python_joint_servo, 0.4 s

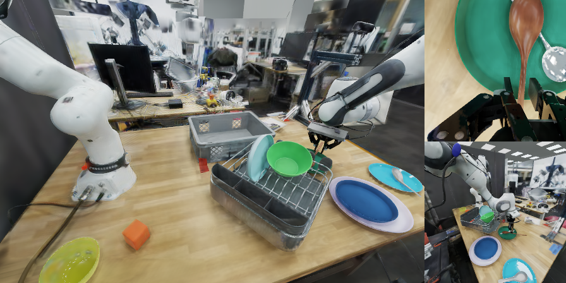R joints 3 52 -12 -92 5 148 50, 688 -117 59, 5 -13 -99, 86 51 -2, 25. Camera 187 577 536, 80 -24 -55, -27 -96 2
arm.servo_j([0.045, 0.905, -0.207, -1.611, 0.086, 2.580, 0.875])
arm.gripper.move(0.025)

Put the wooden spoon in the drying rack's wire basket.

arm.servo_j([0.029, 0.960, -0.184, -1.585, 0.096, 2.636, 0.852])
